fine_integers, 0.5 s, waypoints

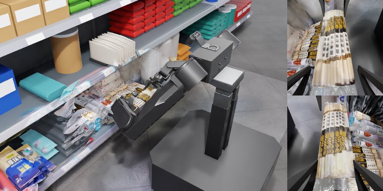R 542 -94 198, 22 78 -58, 94 0 35, 68. L 542 92 198, 21 -79 -58, -94 0 -34, 95. Base. Camera -407 1289 1325, 48 -67 -56, -81 -58 0
54183,-9410,19770,-16069,-19157,-11687,6761,54164,9189,19762,16001,-19045,11694,9548,0,0,0

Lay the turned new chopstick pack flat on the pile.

54157,-9353,19834,-16069,-19157,-11687,2630,53984,11884,21795,16295,-18700,11740,9566,-10,1,6
